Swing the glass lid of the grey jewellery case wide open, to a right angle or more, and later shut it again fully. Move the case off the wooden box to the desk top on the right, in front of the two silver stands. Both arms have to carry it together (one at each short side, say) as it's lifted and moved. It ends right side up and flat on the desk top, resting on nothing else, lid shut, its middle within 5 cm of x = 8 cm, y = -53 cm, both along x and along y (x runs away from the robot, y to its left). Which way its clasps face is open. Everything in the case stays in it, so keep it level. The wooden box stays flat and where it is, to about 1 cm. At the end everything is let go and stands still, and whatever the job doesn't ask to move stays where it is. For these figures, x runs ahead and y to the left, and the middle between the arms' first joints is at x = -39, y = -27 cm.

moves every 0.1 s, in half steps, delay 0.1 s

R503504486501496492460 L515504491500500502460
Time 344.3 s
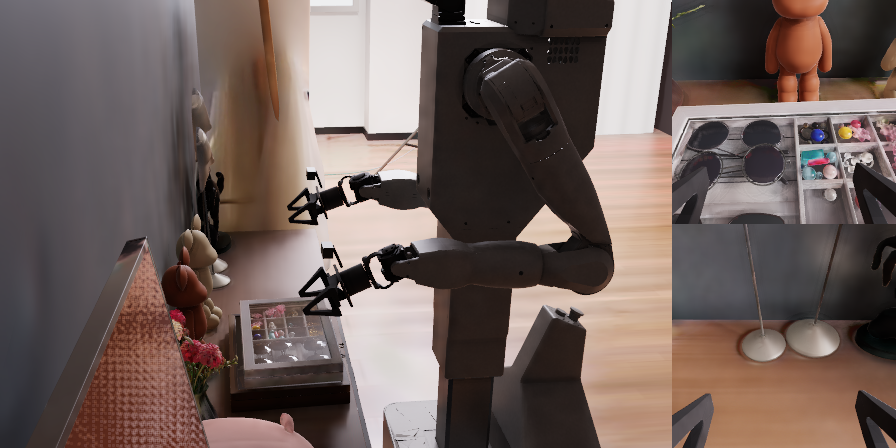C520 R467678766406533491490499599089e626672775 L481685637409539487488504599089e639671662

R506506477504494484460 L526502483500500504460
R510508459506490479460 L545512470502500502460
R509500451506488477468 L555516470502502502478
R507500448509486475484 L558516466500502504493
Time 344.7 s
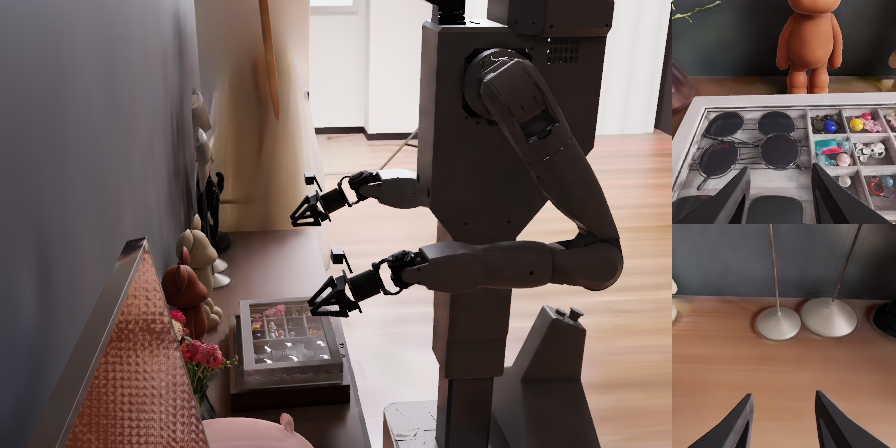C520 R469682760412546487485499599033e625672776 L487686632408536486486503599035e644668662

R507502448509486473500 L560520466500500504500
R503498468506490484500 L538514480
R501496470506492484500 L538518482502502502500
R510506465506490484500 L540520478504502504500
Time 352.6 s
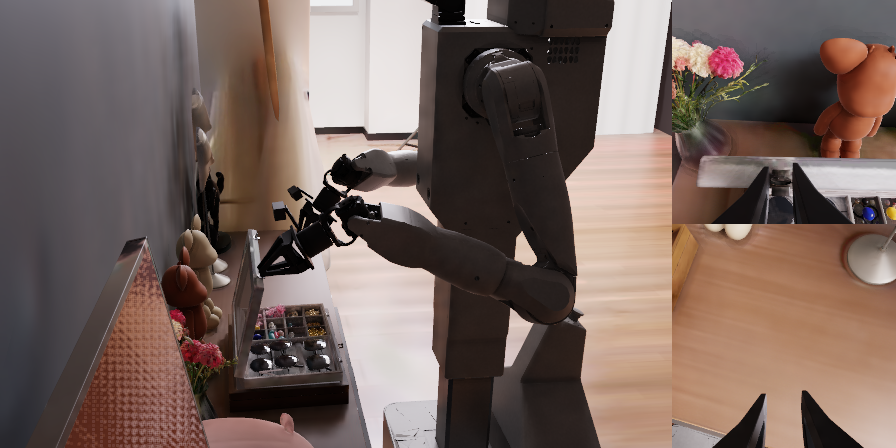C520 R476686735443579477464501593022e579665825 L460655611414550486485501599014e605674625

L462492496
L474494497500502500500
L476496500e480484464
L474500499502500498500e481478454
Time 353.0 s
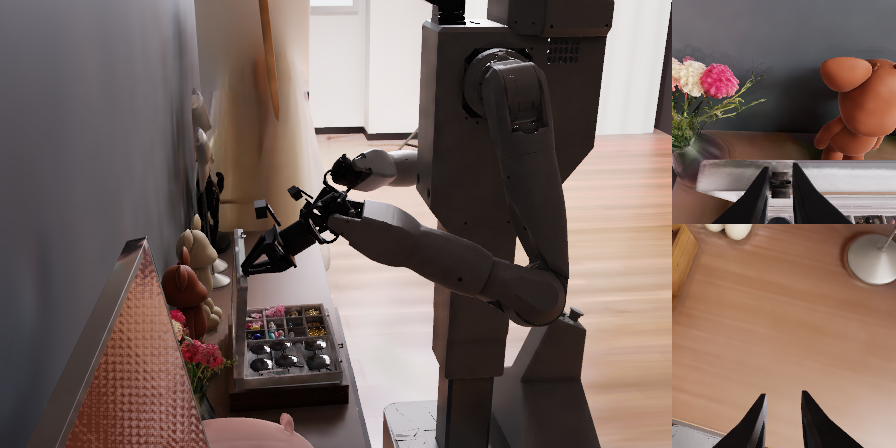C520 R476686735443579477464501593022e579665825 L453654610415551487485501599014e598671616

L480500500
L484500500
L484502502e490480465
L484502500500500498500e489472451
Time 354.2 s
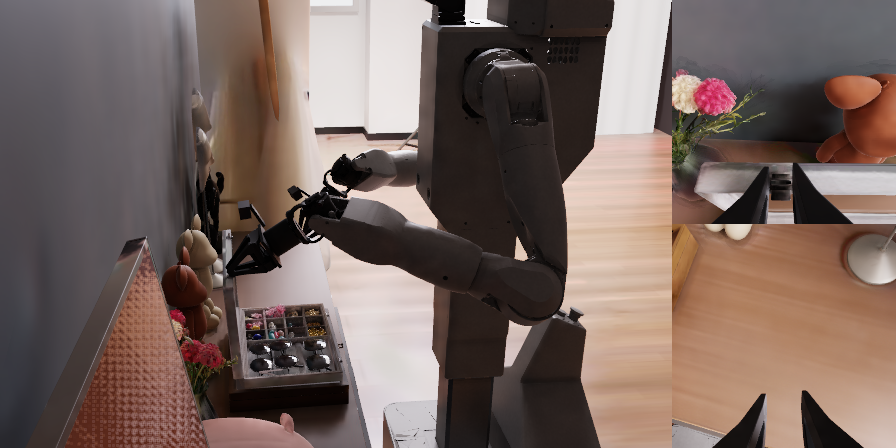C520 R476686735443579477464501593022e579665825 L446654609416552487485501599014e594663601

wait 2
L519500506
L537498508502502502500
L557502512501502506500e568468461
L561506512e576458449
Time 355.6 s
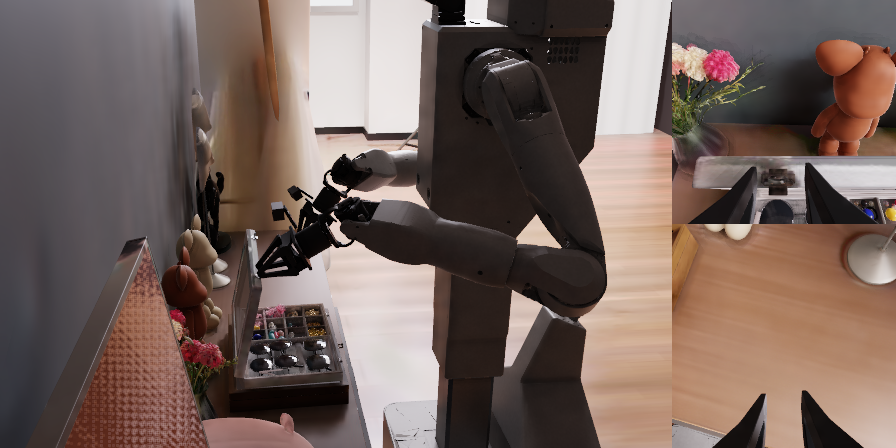C520 R476686735443579477464501593022e579665825 L461655612413549488487501599030e611653591

hold
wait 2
L518484502
L536468504
L528476505
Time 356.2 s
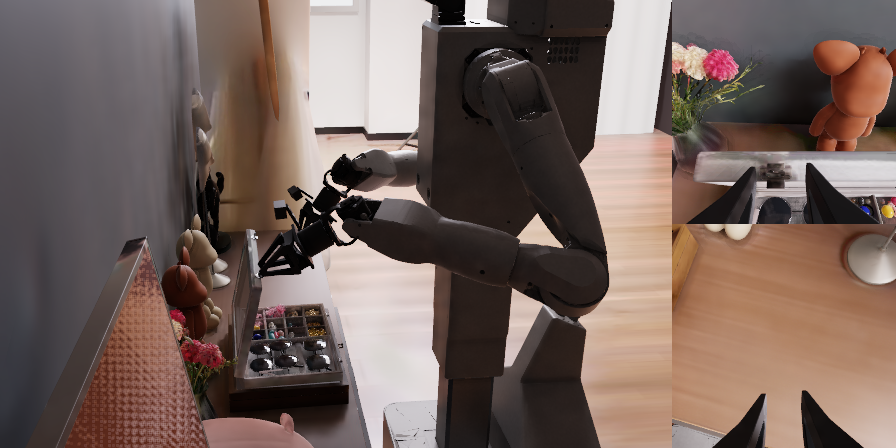C520 R476686735443579477464501593022e579665825 L463653612413548488487500599031e612653591

L512498505e507486487
L502510502e501488486
L499502494
L499500492
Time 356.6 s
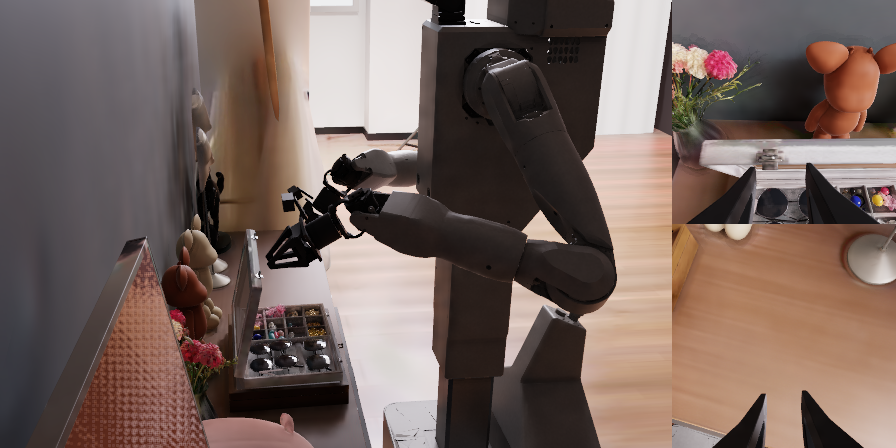C520 R476686735443579477464501593022e579665825 L466651614413549489488500599031e614651590

L499500494
hold
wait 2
R498502478496504502500 L519510496500500500495
R495504455492506501500 L539520492500500498495
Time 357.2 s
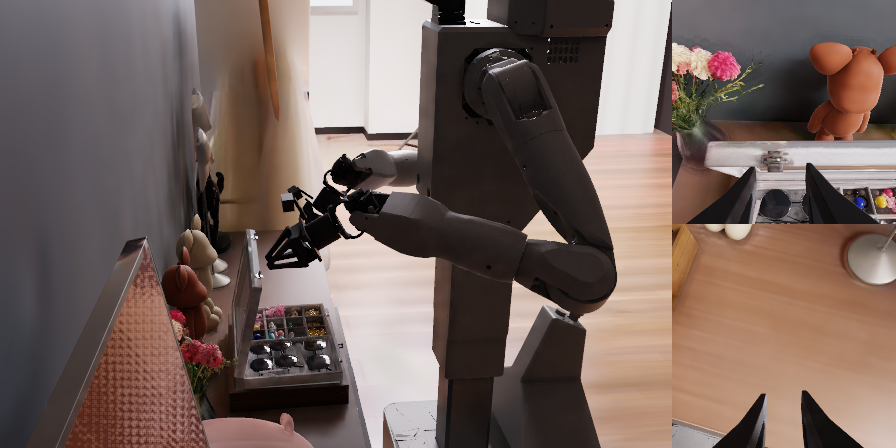C520 R475686735443579477464501593022e579666824 L466651612413548488487500599030e615650589

R491506433486508501500e481526452 L553544489501500492493
R493506417484508500500e477528445 L553554491501502488500e554462483
R490502441490508501500 L541544490501500490500e538464480
R486502444490508501500 L531548487499502486500
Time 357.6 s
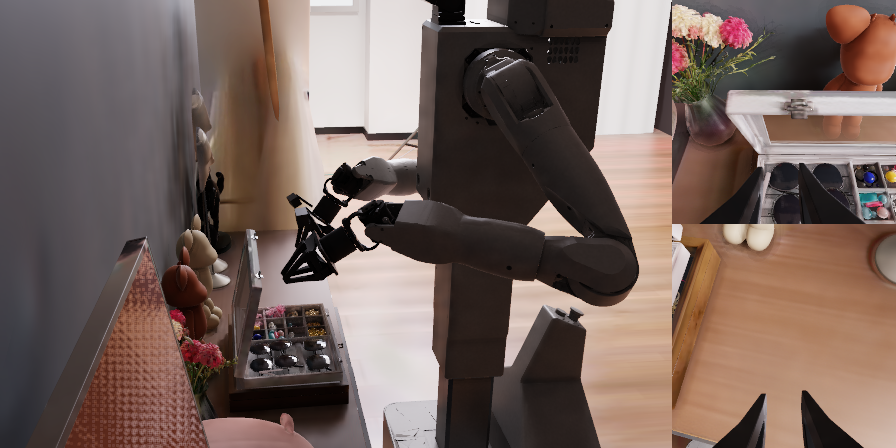C520 R475688723442577474469508595022e577670816 L475659609416553488486500599022e624646588

R489504431486510503500 L524556482502502482500
R491508429488508501500 L520556480502500482500
R495510427488508501500 L514562479502500484500
R489512429486510501500 L512570483502500484500e494480479
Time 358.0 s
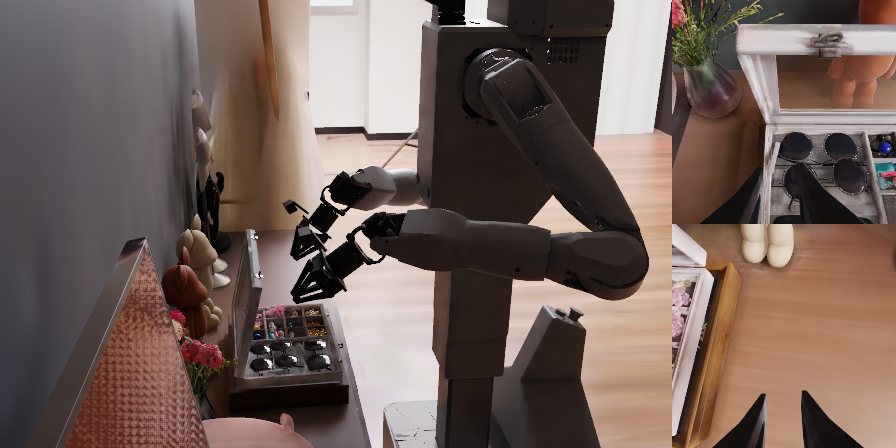C520 R472689711439574473475514596022e576675804 L479668606421561489486500599022e627642586

R491510435488508501500 L508566485501500486500e490478477
R493512431488508501500 L501562486499500490500
R491516427488508501500e525522410 L495562485499500492500
R493518433488508501500e534520407 L495562489501500494500
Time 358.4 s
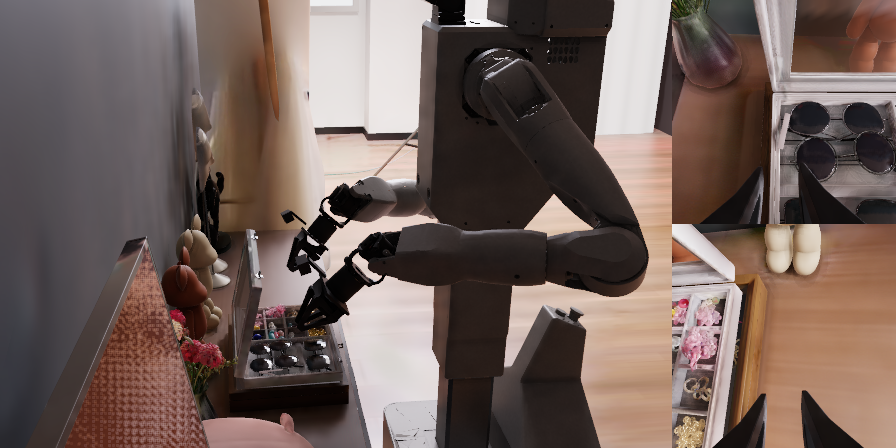C520 R470692699436571472481521596022e576678793 L481683603428569489486501599022e626640583

R501522432488506499500e535516415 L489548491500500498500
R506528444490504497500 L487538493
R502524458492504497500 L486530495500500500500
R499518472496504500500e525504452 L490526499
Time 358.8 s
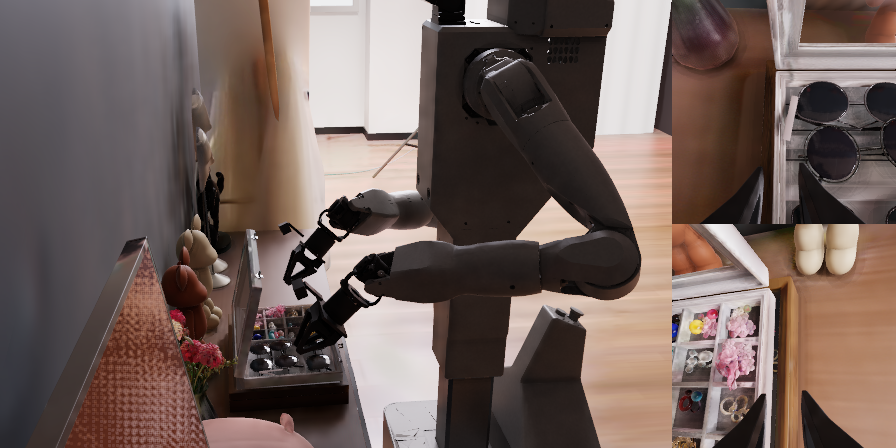C520 R469696687435569469484527595022e581681778 L480694602430571490486501599022e624642584

R498510480e531504451 L492516499
R506512479 L492512499
R510516477496500498500 L492512499
R505518488e523500474 L492514499
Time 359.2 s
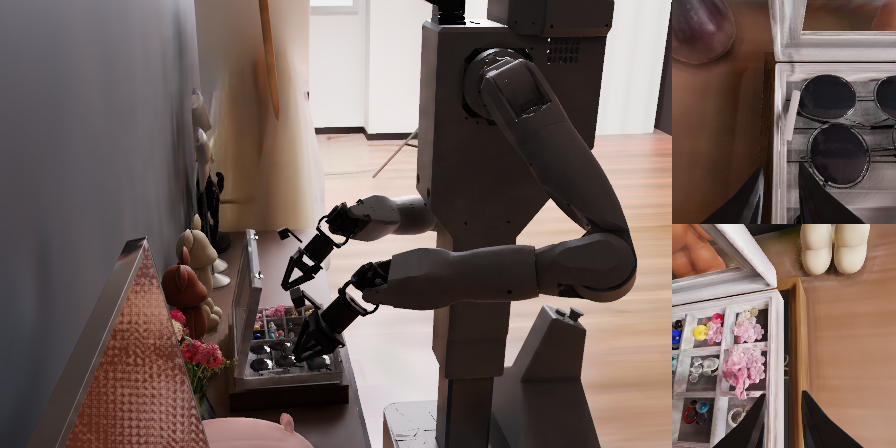C520 R468698684434568469486529595022e584681771 L479698601430571490486501599022e622643584

R503516492e521500476 L492512499
R505514488 L492510501
R508508485e493500505 L494504501e494502499
R503508490 L494504501
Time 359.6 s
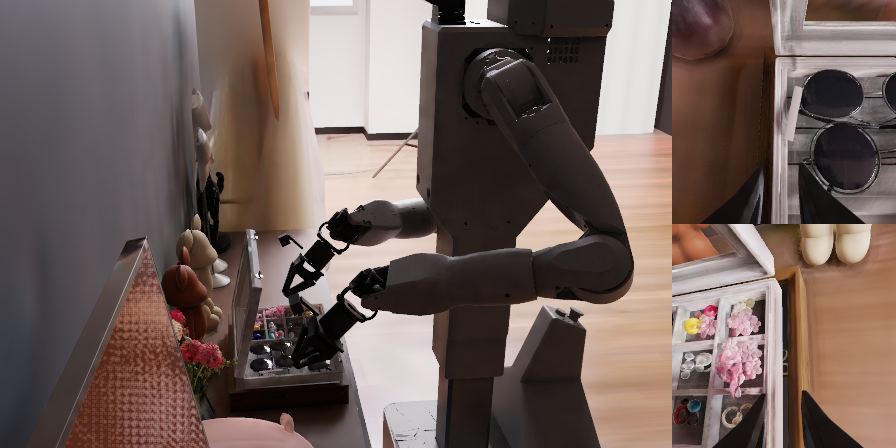C520 R469701683434569470487529595022e586681769 L479701601430571490486501599022e622644585

R499504494 L494504499
R498504500e507500495 L496502500
Re509500495 L496496500
L496496502
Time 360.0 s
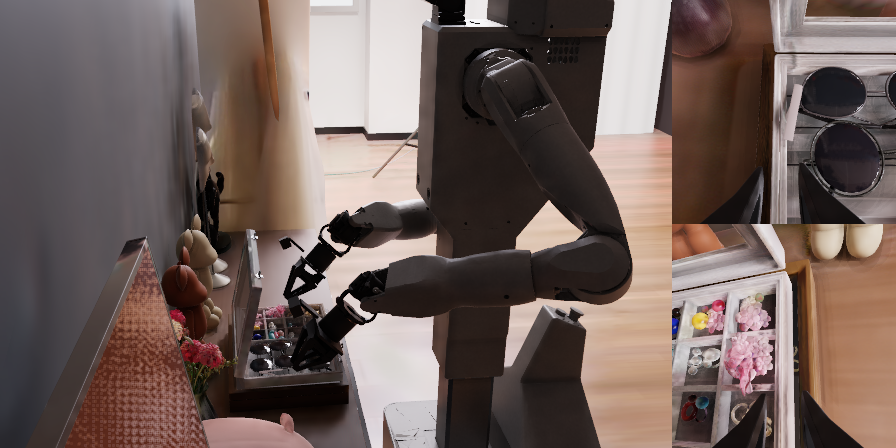C520 R469702682434569470486529595022e585681769 L478702601430571490486500599022e621644585

R504502496 L496496502
R504502496 L496496502
L498496502
hold
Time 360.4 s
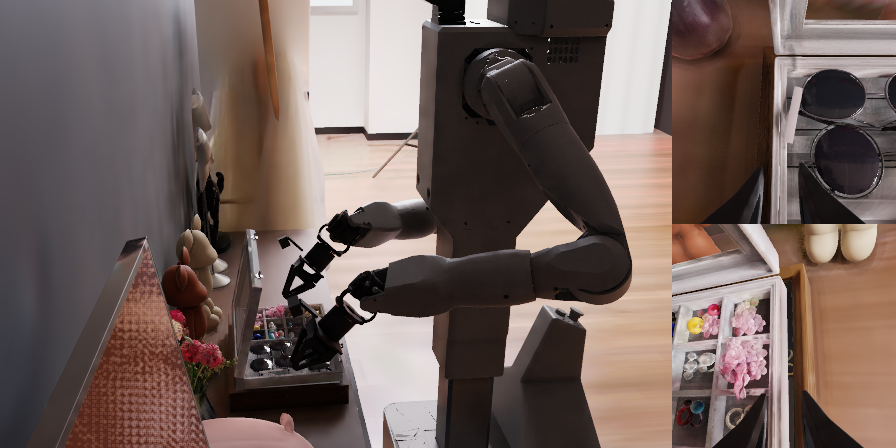C520 R469702682434569470487529595022e585681769 L478702601430571490486501599022e621644585

hold
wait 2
R503510494 L500510498
R503510494e491500511 L500510498e498502502
R503514492 L502516498
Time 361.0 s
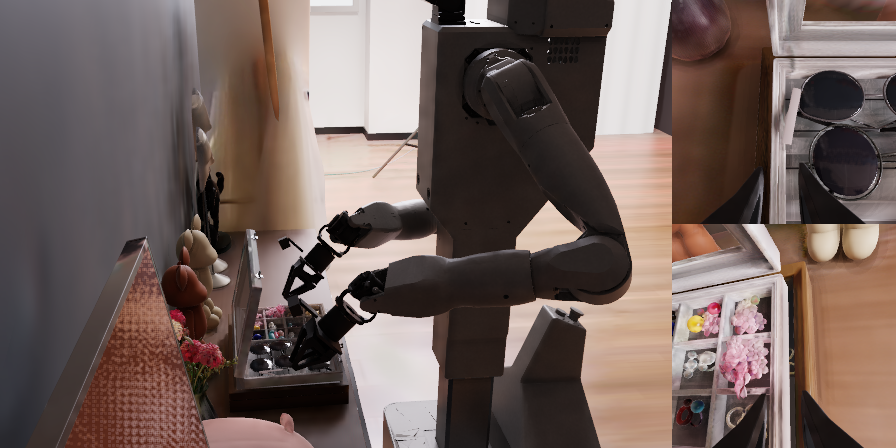C520 R469703681434569470487529595022e585681769 L478703601430570490487501599022e621644585

R501508490 L500512496
R494510499 L500514498
R494510499 L500514498
R496512498 L500514500
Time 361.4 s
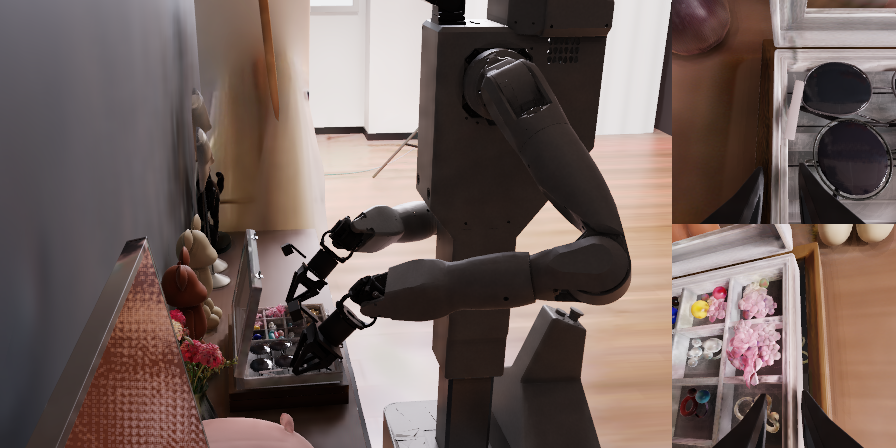C520 R471706679435569469486529595022e585681769 L478705601430571490487501599022e621645585

R496508500 L500510500
R496508500 L498510500
R496508498 L498512498
R496506500 L500510498
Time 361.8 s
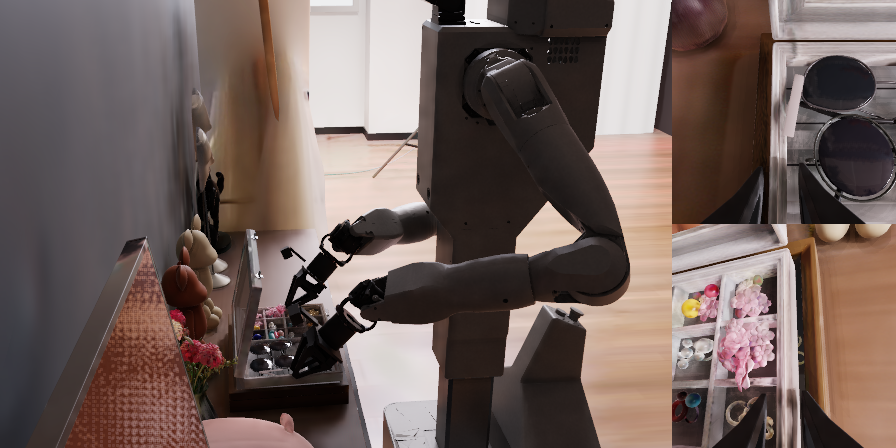C520 R470708679435569470487529595022e585681769 L478707601430570490487501599022e621645586

R496502500498500502478 L500504498500500498478
R496500500498500502478 L500500500500500498478
R498498500498500502487 L500500502500500500490
R498498500498500502487 L498500502500500500490
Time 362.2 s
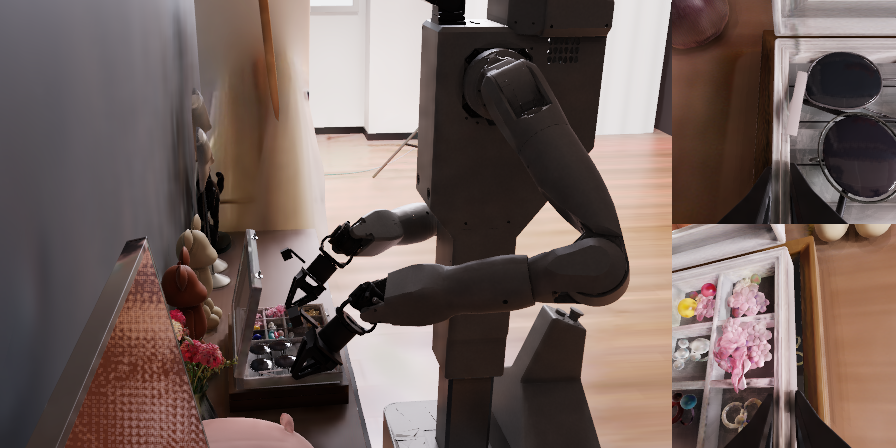C520 R470708679434569470487529595014e585681769 L478708601430571490486501599011e620645586

R498500500500500500487 L498500502502500500490
Re505500494
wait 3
R494490497 L498490500
R490480497500498500490 L496480500
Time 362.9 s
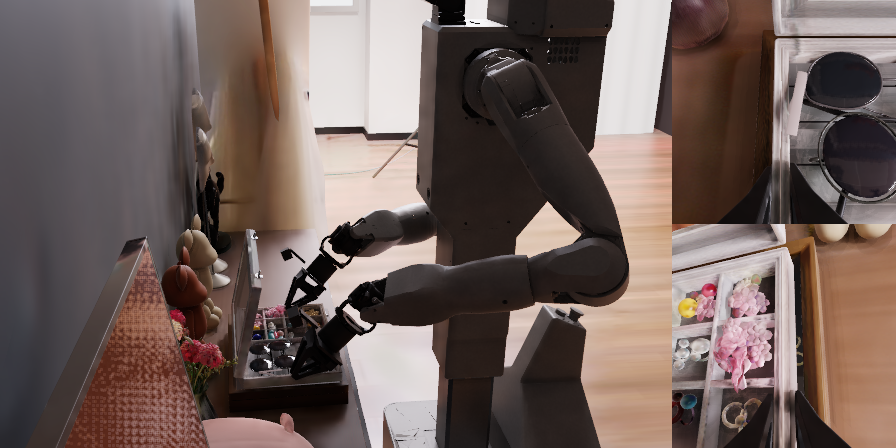C520 R470708679434569470487529595014e585681769 L478708601430571490486501599011e620646586

R488470501500496500490 L502474504500496498490
R486460503498494502490 L503462506500494500490
R483458512498494504490e503500492 L502458516500494504490
R482456520500494504490e507500495 L499460526499494506490
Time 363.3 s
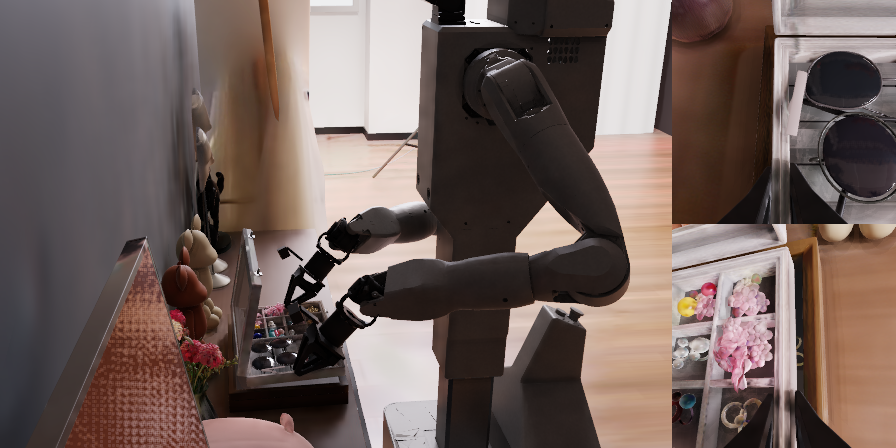C520 R469707679437570468484529594014e584681769 L480705601433573488483501599011e621646587

R486462539 L493468544
R487468551 L490474555
R489472565495502506490 L485478569
R491474571495504506490 L480480576502504504490
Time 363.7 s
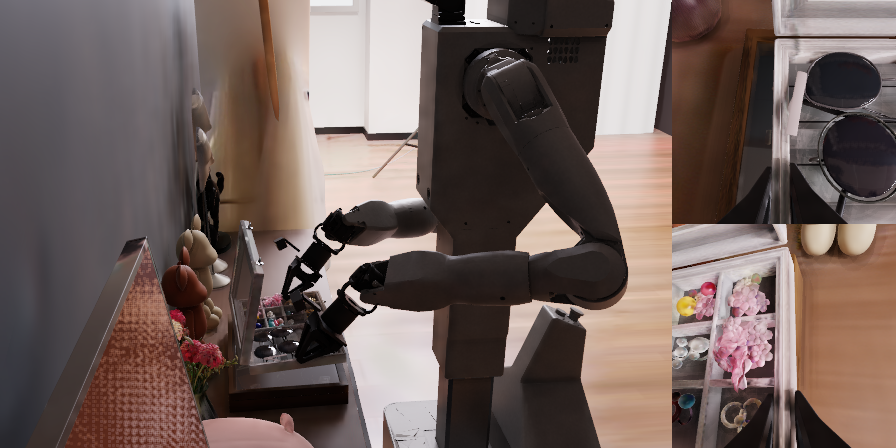C520 R468704688438571467482528594014e586681772 L480703610433573486481502598011e621650590

R492476559497504506490 L481482562502504504490
R492474557497504506490 L480480560502504504490
R493474564495506506490 L477478566499506506490
R495474572497506506490 L474478574499508506490
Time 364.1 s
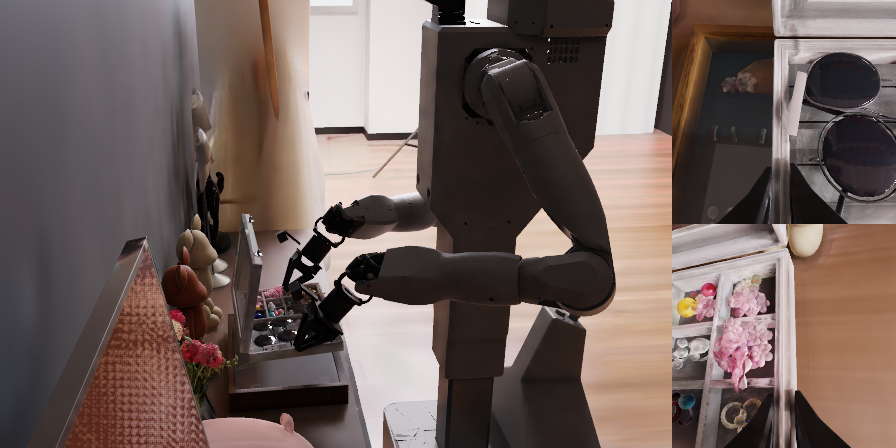C520 R467705701437571468484528595014e589680781 L478703623433573488483501599011e618656596

R497474572497506506490 L476480574499506506490
R497476570497506506490 L478482574500506504490
R497476570497506506490 L478480572500506504490
R495474570497506506490e510484557 L476478572501506506490
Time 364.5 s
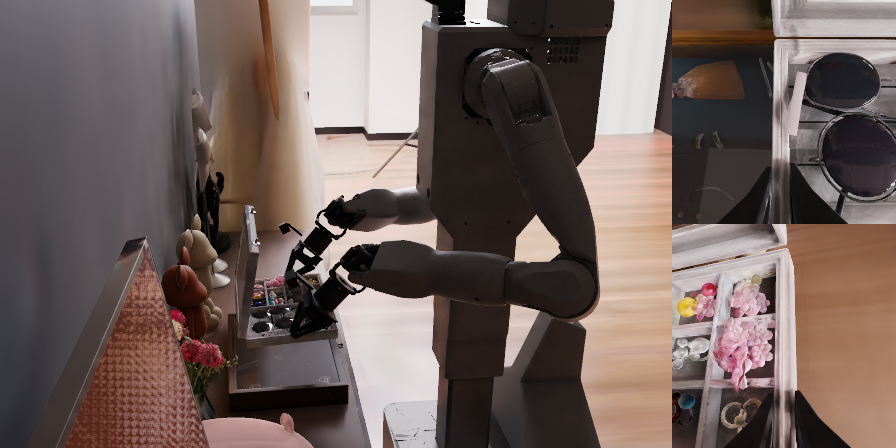C520 R468705716436571471488528595014e593678791 L475703638433573491487501599011e613661602

R495474570497506506490e508482561 L476478572501506506490
R495472570497504506490 L478480574502506504490
R495474572497506506490 L478482576502506504490
R495476572497506506490 L478482574502506504490
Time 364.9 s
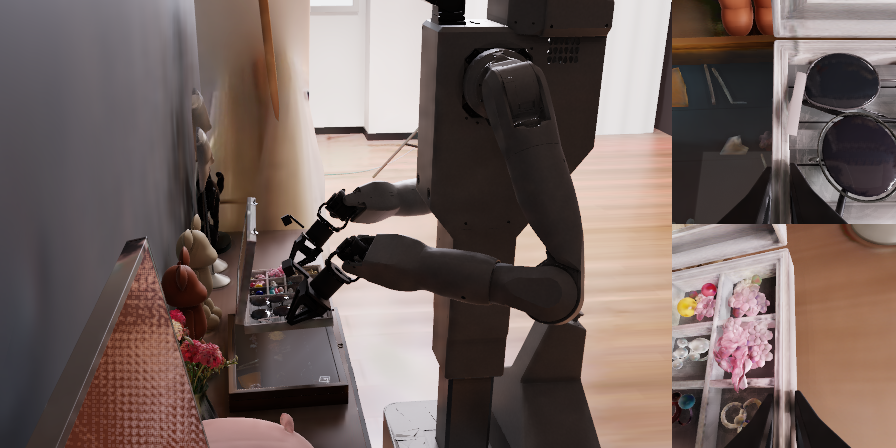C520 R468705731435571473492528596014e596675801 L473703652432573493491501600011e608667609

R497478568497506506490 L478484572502506504490
R497476570497506506490e510474559 L478484572502506504490
R495476570499506506490e508472561 L478484574502504504490
R493474572499504506490 L480484574502504504490e476526558
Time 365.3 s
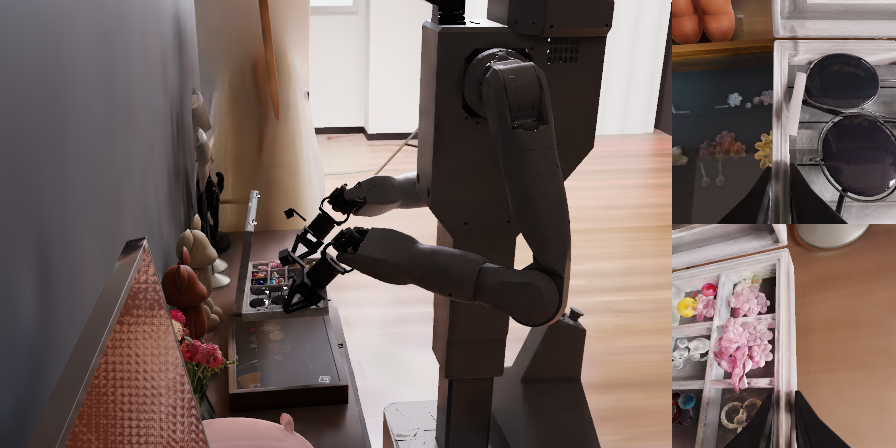C520 R469705745434571476496529596014e600671810 L470703666432573496496502600011e603672618

R493474570499504506490 L478484574502504504490
R495476570499506506490 L478486574502504504490
R497478568499506506490 L478486572502504504490
R497478568497506506490 L479484570502504504490
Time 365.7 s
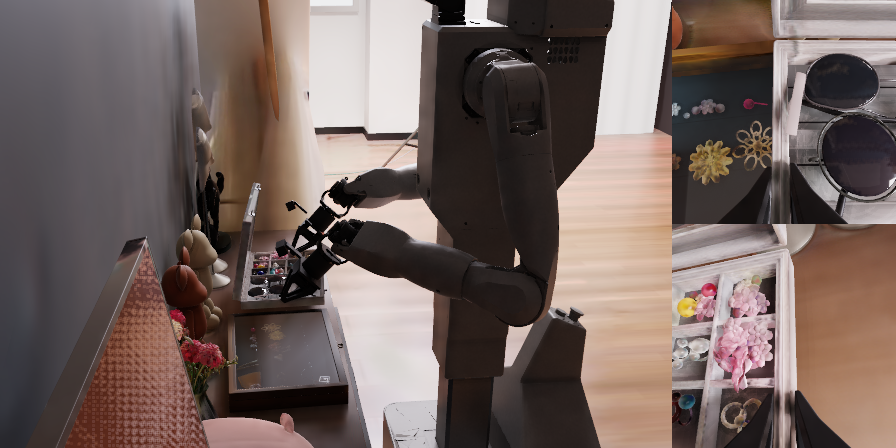C520 R469705760433571478499528596014e603666819 L467703682432573499499501600011e598676628

R495476568497506506490 L478482572502506504490e478518562
R495476568499506506490 L478484572502504504490e479516566
R493478568499504506490 L480486572502502504490
R493480568499504506490 L480488572500502502490
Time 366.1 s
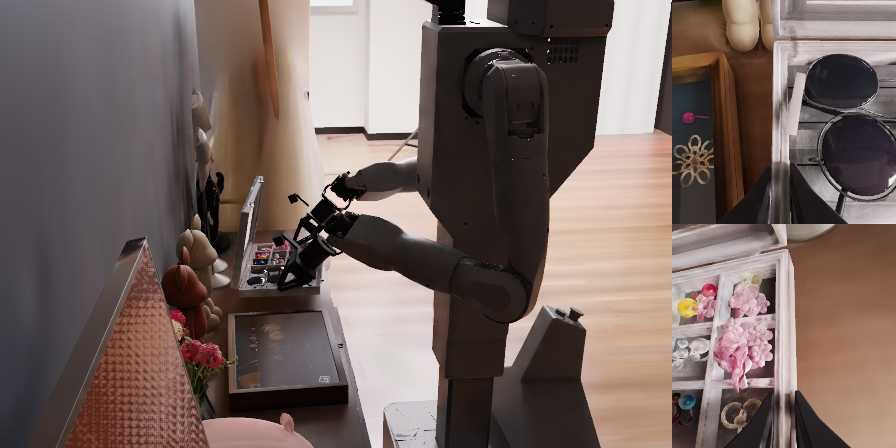C520 R469704775432571481503528596014e607661825 L465702696431573502504501600011e594679639

R493480566497504506490 L479486570500502504490
R491482567499502506490 L481488570502502504490e485508571
R491484567499502506490 L483490571e490508575
R492486555 L490494557502500502490
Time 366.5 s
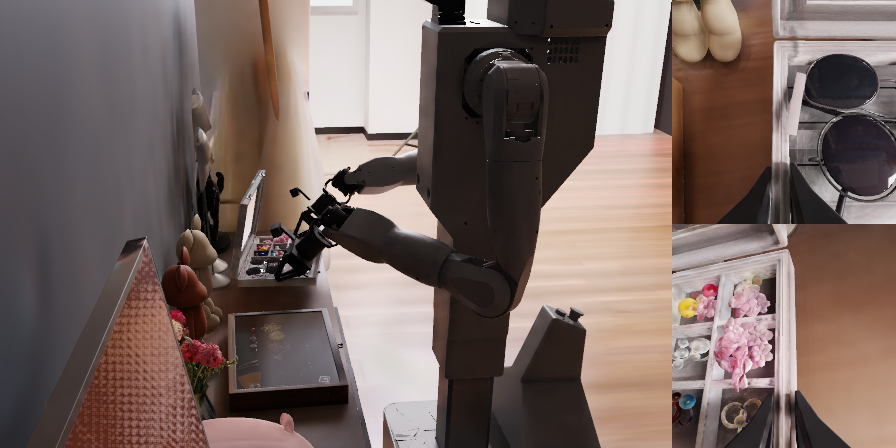C520 R469704790431571483506528596014e610656831 L462703711431572504507501600011e589681650

R491500549 L490506553
R488506543 L487510549
R489500531 L489508533e503500545
R490502519 L490508519e510500541
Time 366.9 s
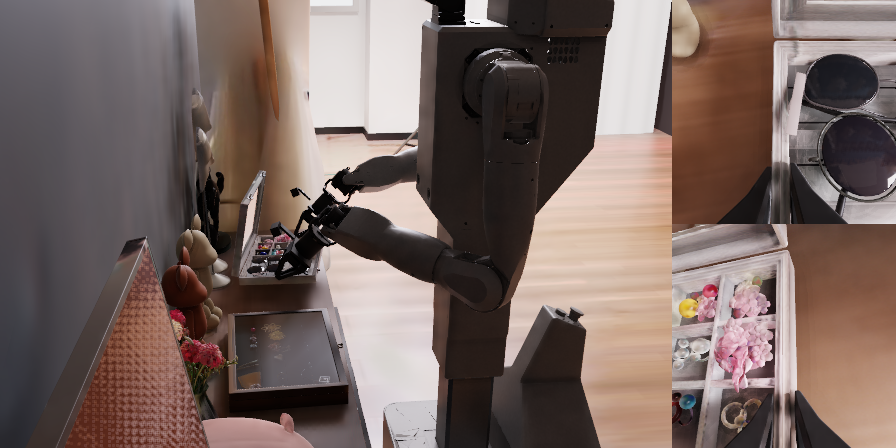C520 R469708800431571484507528596014e611653835 L461707722432573504507501600011e588681658

R487506509 L495514510
R489512507 L495520510
R489506505 L493516505
R486496501 L492506501
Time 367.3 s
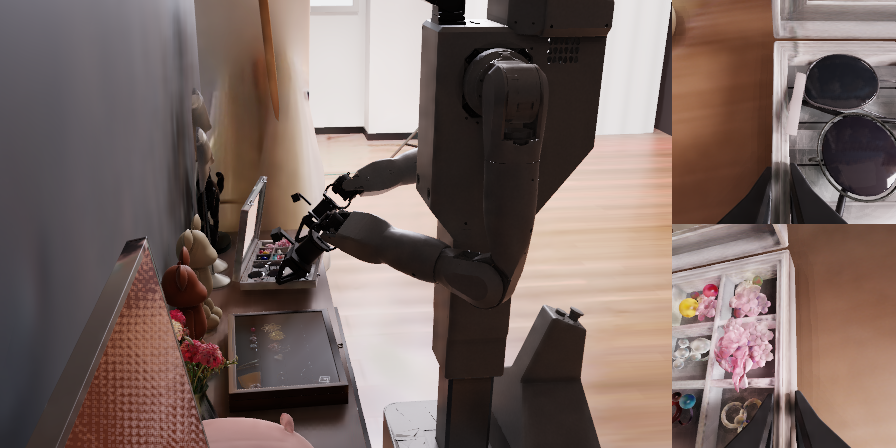C520 R470714803432571484507528596014e611653835 L462712725432573505508501600011e589681663

R484492496497500506490 L490498497501496506490e507500515
R484492494499500506490 L490498495e509500515
R484492494499498506490 L492500497
R486494497499498506490 L494504497
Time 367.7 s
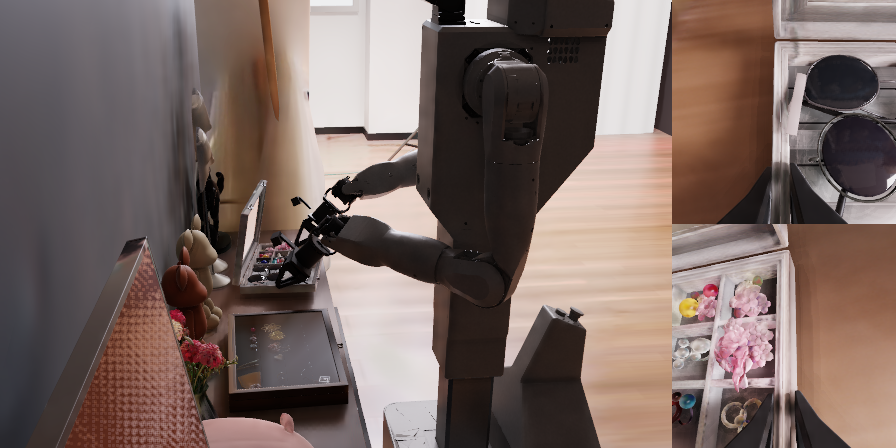C520 R469717803432571484507529596014e610653835 L461715725432573504507501600011e590681664

R486492495497500506490e499508492 L492500497
R486486495497500506490e499508492 L492492497
R488484495 L492490495
R488482497 L494490495
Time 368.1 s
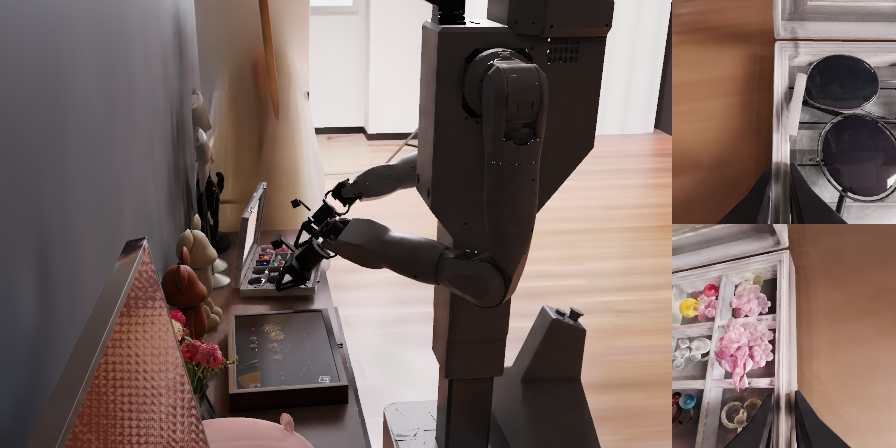C520 R469718804431571484506528596014e610654835 L461717725431572504507501600011e590681664

R488482497 L494490495
R490484495 L494490495
R490484497 L494490495
R490486497 L494490497
R492488497 L496492498
R494490497 L498496498
R498494498
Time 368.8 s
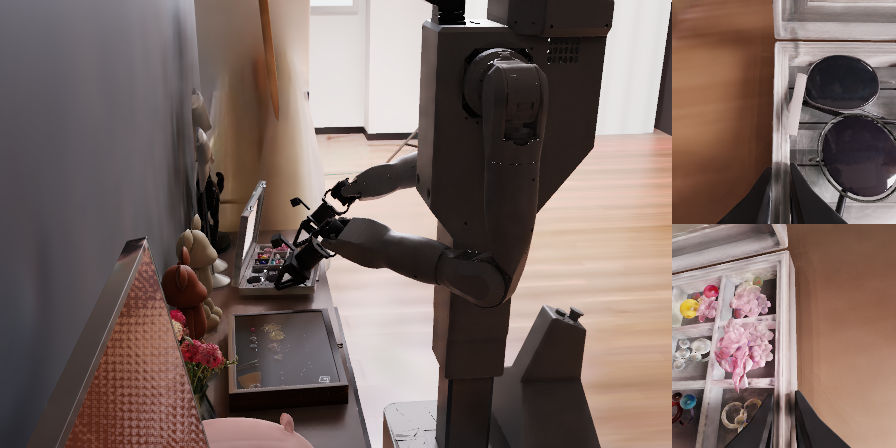C520 R468717803430570483506529596014e610654834 L461715725430572504506500600011e590681664

hold
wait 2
R502508498 L502510500
R502516498 L502518500
R504520498 L504522498
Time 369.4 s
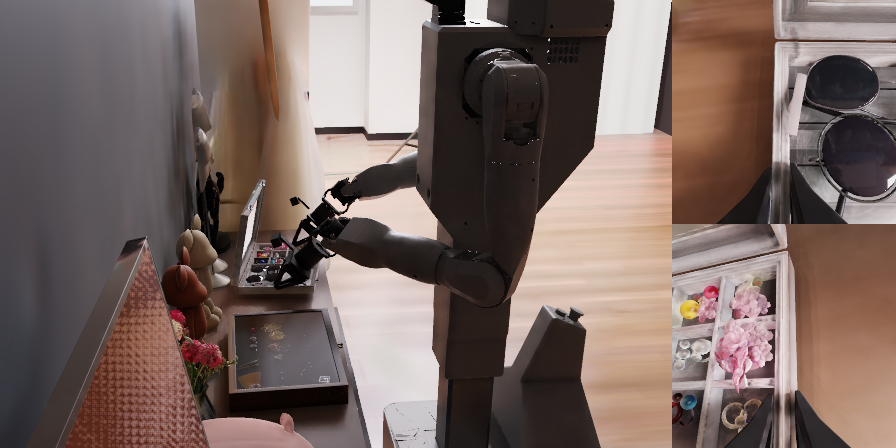C520 R467716803430569483506529596014e610654834 L460715725430571504506500600011e590681664

R506524499 L506524501
R504516498e500502498 L504514500e497500494
R504514498 L504514498
R506518499 L504518500
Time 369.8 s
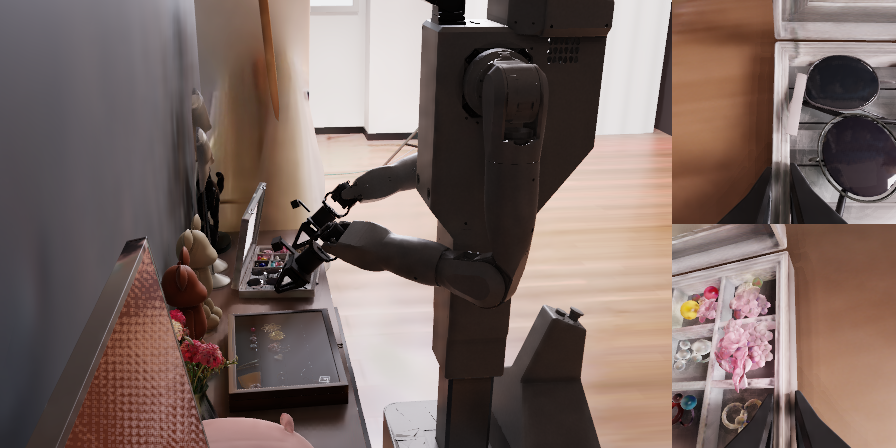C520 R468719804429569484506529596014e610654834 L460718725430571504506500600011e590681664

R506522499 L506520503
R508526499 L506522501
R510524499500500496514 L508520501498502496514
R510520501500500496509 L508516501498502496508e505500509
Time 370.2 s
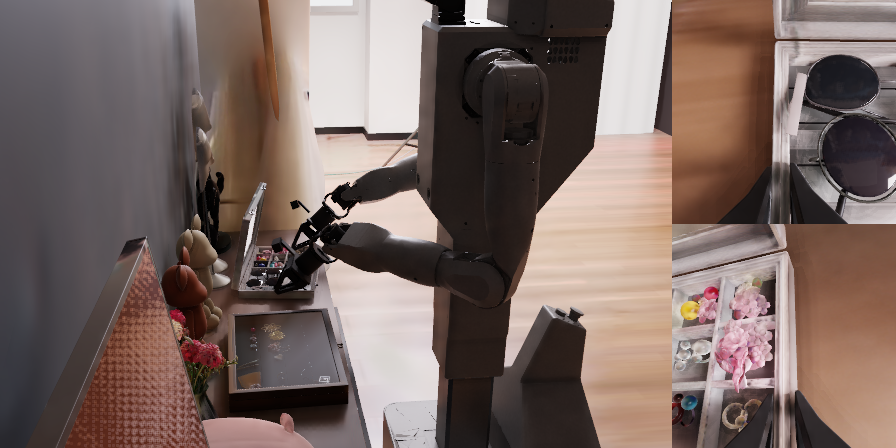C520 R467719804428568483505529596014e609654834 L460719725429570504505500600012e590681663

R510520501503500494507 L508514501498502496506e505500509
R514524505505500492500 L512520501499502494500
R515524508505500492500 L514520503499502494500
R517526508505500492500 L514520503499502494500
